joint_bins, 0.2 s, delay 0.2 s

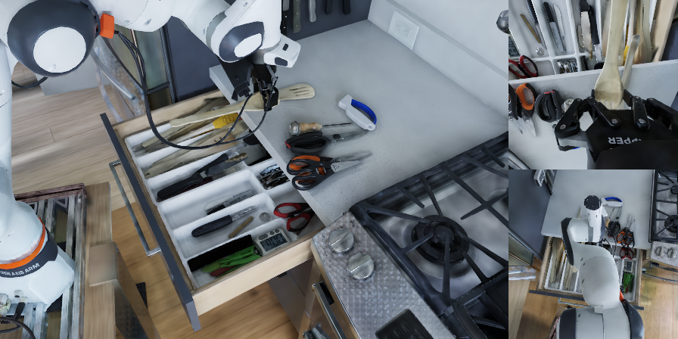R joints 9 21 18 -107 0 136 14, 588 307 60, 6 14 -99, -19 97 13, 65. Camera 376 -559 798, 14 64 -75, 98 -21 0

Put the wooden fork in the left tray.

126 115 130 107 136 136 118 70
